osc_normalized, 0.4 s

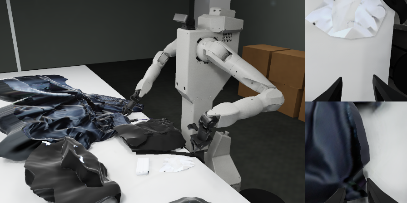R 459 -407 14, 66 2 -75, 2 -100 -1, 26. L 283 528 167, 6 -33 -94, -98 -18 0, 42. Camera 967 1698 927, -32 -88 -34, -94 34 0

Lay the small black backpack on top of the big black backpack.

[-0.098, -0.037, 0.308, 0.013, -0.010, 0.018, 1.00, 0.000, 0.000, 0.000, 0.000, 0.000, 0.000, 0.02]
